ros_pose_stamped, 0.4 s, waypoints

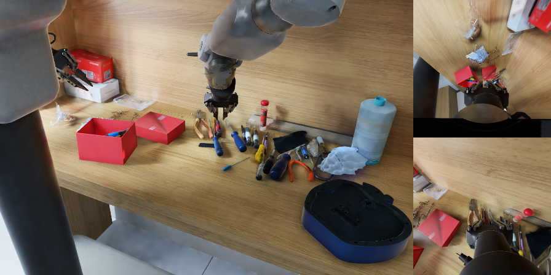R 472 -253 44, 49 23 -84, 43 -90 0, 17. L 297 80 149, 23 -73 -64, 93 -4 38, 20. Camera -392 -636 541, 77 38 -51, 44 -90 0
right_pose: {position: {x: 0.4722, y: -0.2529, z: 0.0435}, orientation: {x: -0.936, y: -0.210, z: -0.277, w: 0.062}}
right_gripper: {position: 0.0168}
left_pose: {position: {x: 0.2966, y: 0.0800, z: 0.1494}, orientation: {x: 0.704, y: 0.572, z: -0.154, w: 0.393}}
left_gripper: {position: 0.0199}

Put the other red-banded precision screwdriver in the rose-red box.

right_pose: {position: {x: 0.4797, y: -0.2468, z: 0.0429}, orientation: {x: -0.935, y: -0.213, z: -0.276, w: 0.062}}
right_gripper: {position: 0.0166}
left_pose: {position: {x: 0.2965, y: 0.0800, z: 0.1493}, orientation: {x: 0.704, y: 0.572, z: -0.154, w: 0.393}}
left_gripper: {position: 0.0204}
